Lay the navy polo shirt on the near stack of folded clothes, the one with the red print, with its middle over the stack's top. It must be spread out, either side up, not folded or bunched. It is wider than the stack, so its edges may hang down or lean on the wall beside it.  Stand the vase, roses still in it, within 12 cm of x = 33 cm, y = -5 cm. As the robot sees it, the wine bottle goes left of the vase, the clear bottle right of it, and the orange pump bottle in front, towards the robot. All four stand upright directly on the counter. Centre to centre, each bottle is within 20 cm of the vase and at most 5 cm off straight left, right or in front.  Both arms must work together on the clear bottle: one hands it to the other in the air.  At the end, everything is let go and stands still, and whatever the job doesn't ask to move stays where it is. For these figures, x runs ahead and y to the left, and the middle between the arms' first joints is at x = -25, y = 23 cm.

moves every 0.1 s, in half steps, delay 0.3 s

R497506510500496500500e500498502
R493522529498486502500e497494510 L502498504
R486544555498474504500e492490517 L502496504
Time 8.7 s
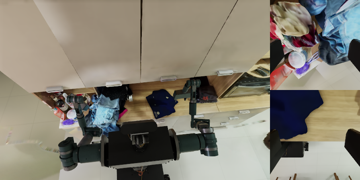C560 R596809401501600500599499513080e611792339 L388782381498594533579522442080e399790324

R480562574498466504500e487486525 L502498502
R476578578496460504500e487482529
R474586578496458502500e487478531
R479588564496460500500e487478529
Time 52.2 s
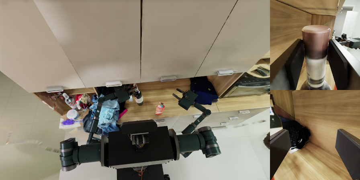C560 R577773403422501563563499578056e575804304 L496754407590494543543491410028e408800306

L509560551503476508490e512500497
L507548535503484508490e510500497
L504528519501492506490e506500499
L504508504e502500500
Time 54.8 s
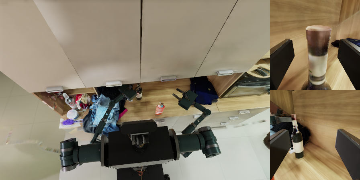C560 R577773403422501563563499578056e575804304 L500779429573499568568499427054e413800303

hold
hold
hold
hold
hold
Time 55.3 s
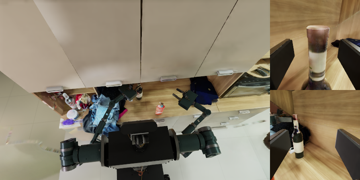C560 R577773403422501563563499578056e575804304 L500779429573499568568499427054e414800301

hold
L486496497498498498500e499504490
L447488485497494490500e500514462
L397480469494490479500e502524424
L352480455494484475500e505526396
L317488441494478477500e505522376
L308498428494474483500e505512374
L317502421495474489500e506504380
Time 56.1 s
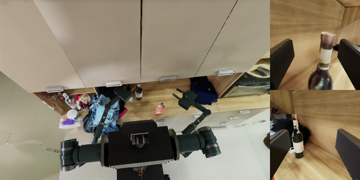C560 R577773403422501563563499578056e575804304 L480774423567492574573488432054e414803289

L354506429496480496500e506496404
L412506455498488498500e504496444
L466502480e502498476
L494500497
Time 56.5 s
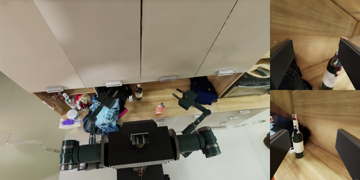C560 R577773403422501563563499578056e575804304 L443773407553489584582480446054e415805268

hold
hold
hold
L456516498496490502500e491500485
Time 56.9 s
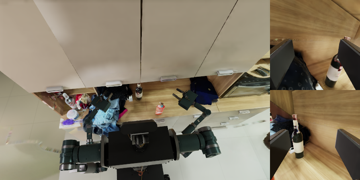C560 R577773403422501563563499578056e575804304 L439774405551489585583479448054e414804260

L341550486487466507500e465496448
L213572453480440516500e433488407
L305544460487460513500e454490435
L294520435488456517500e451480429
L201488391491436527500e428464398
L309484420496462520500e451474433
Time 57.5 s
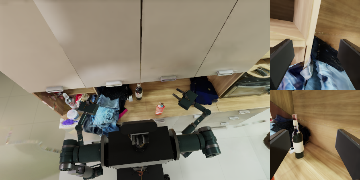C560 R577773403422501563563499578056e575804304 L398784399524501597596482476054e405802248

L368470434498474516500e463474452
L376460435498472516500e466474454
L437476465499486510500e480486476
L492496495
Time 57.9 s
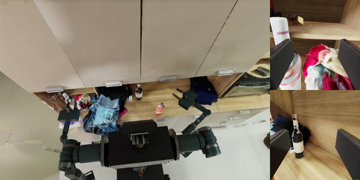C560 R577773403422501563563499578056e575804304 L357781383494505600600495507054e397798236

hold
hold
hold
L497504514500498500500e499506512
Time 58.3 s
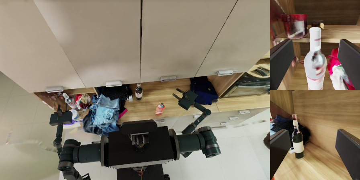C560 R577773403422501563563499578056e575804304 L346776377484505599599500516054e393796234

L487514547502494500500e497524548
L483516587506490501500e495538586
L485508609508490501500e493540608
L491496606508492501500e493530604
L497490572508494501500e495518572
L501492528e499506528
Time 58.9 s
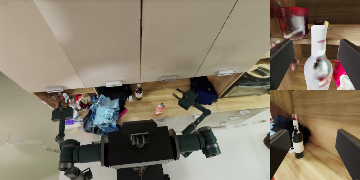C560 R577773403422501563563499578056e575804304 L342780393478502598598501522054e392801245

L502496504
hold
hold
hold
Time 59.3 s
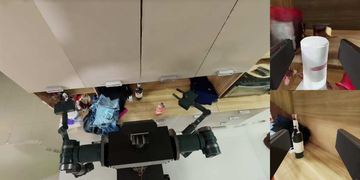C560 R577773403422501563563499578056e575804304 L342779402476499597597500524054e391804256

L500500500500500500460
L500500500500500500460
L500502500500500500467
L500500500500502502472
L500500500500502502472
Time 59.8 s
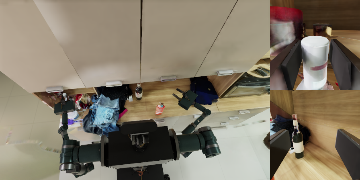C560 R577773403422501563563499578056e575804304 L342779402475499597597500525029e391804256

L500502500498500500472e506502505
L500500500e508502505
hold
hold
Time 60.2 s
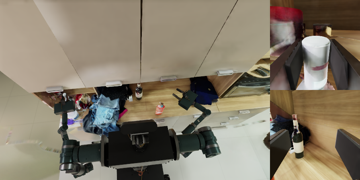C560 R577773403422501563563499578056e575804304 L342779402476499597597500524028e390804255

hold
hold
hold
L497490490508500503490
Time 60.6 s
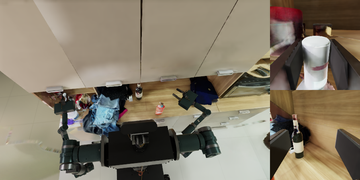C560 R577773403422501563563499578056e575804304 L342779402476499597597500524028e386801253

L494482479514500503490
L489480473513500507490
L483474468513500509490
L481478474505504513490e399424462
L462466480501502508490
L456458481500498504490
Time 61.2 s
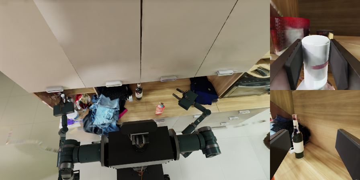C560 R577773403422501563563499578056e575804304 L339775396475488596597502525028e366791242

L456454479499498506490
L466452476498500504490e472464477
L474448475
L489446471496506502490
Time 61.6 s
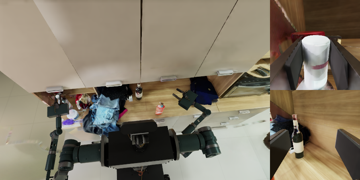C560 R577773403422501563563499578056e575804304 L331768392476488596597504525028e353779236

L497444466492510497490
L506442458492512497490e451398449
L513436453492516497490
L527448456486518497490e394170479
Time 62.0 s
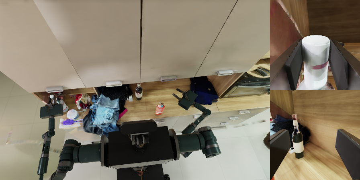C560 R577773403422501563563499578056e575804304 L328758386480492598598505520028e345763229

L519470474490510501490e433266503
L520510498490506503490e474402515
L506508501
hold
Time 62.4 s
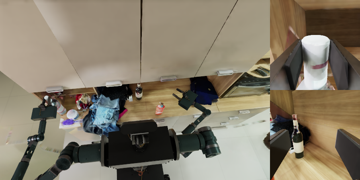C560 R577773403422501563563499578056e575804304 L330745377489497599599505511028e333731222

L500494500
L502496500
hold
hold
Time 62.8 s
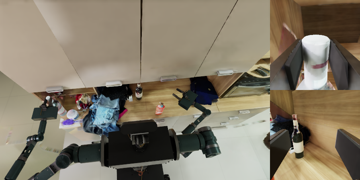C560 R577773403422501563563499578056e575804304 L330747377489499599599504511028e330721223

hold
Le500500498
L498502502496500498490e502510496
L497506506492500497490e507522495
L501504506492500497490e509534493
L511504507490502495490e511544493
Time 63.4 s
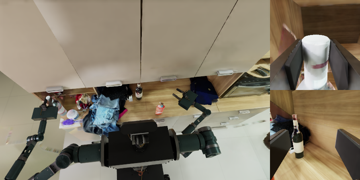C560 R577773403422501563563499578056e575804304 L331747377489500599599503511028e331723223

L523502508489506493490e513552495
L537498508489514493490e514560499
L554490507491520493490e514566503
L568480505495524493490e511558509
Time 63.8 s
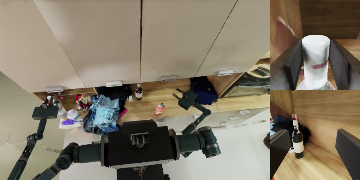C560 R577773403422501563563499578056e575804304 L333749379492510599600501508028e333731222

L584472501497530494490e515566516
L597458494503536494490e516572520
L604450484507540495490e516568524
L603444476510540497490e515564528
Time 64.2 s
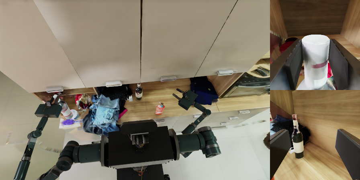C560 R577773403422501563563499578056e575804304 L348747380511516598599497489028e336745224

L596442470512538499490e513558529
L582446468514534499490e511546529
L570452469514530499490e509538527
L551464473512524501490e506528521
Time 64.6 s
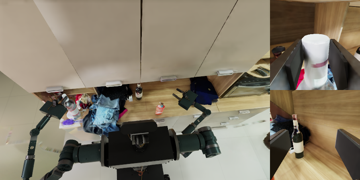C560 R577773403422501563563499578056e575804304 L367738376537511592593496463028e338757228

L526480485508512501490e503516512
L509492495e502506504
hold
hold
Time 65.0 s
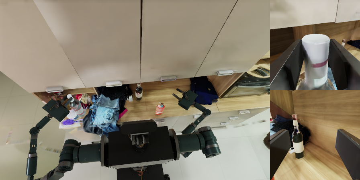C560 R577773403422501563563499578056e575804304 L381728370555503583583501445028e340764233

hold
hold
L506500501e498500504
L520502504500506498490e497506514
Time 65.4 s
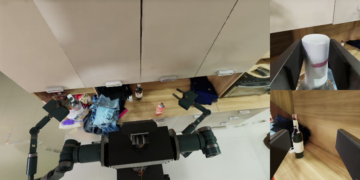C560 R577773403422501563563499578056e575804304 L381728369555503583583502445028e340765234

L537500510502512496490e495514528
L555500514505514494490e496522538
L573498513505518492490e497528548
L587496515505522492490e496528562
L603494515505526492490e494528574
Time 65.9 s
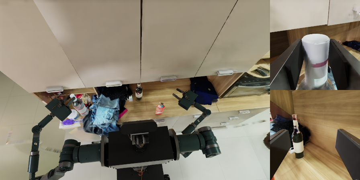C560 R577773403422501563563499578056e575804304 L387728371560501580580500440028e339767238

L616494510507530493490e495526584
L622494504505532494490e497522588
L629494499504532498490e496516598
L630496491506532501490e498508598
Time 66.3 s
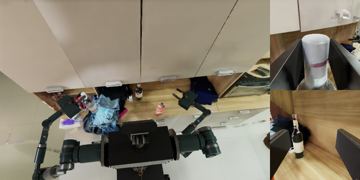C560 R577773403422501563563499578056e575804304 L410728374575494566566499425028e338773254

L628500485506532503490e498500598
L623506480505532507490e500492599
L615512476505530509490e500486597
L605516475505528511490e501480589
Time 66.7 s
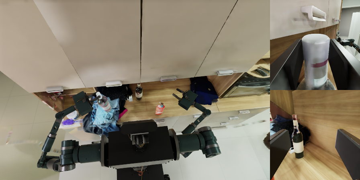C560 R577773403422501563563499578056e575804304 L434728373587492549549501413028e338775271

L595520473505526511490e503476585
L581522474505522513490e503474573
L565522476503518512490e504474561
L552520481503514510490e503478549
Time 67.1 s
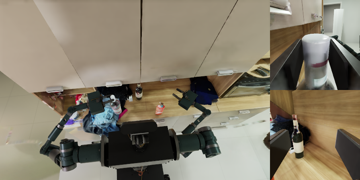C560 R577773403422501563563499578056e575804304 L458731368596496528528506404028e338772290

L533516487503510506490e503484532
L517508494502506504490e500490518
L506502499e499496506
hold
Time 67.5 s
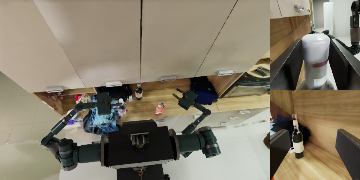C560 R577773403422501563563499578056e575804304 L471735363599504516516509402029e338768302

hold
hold
hold
L507502511498498498490e506506505
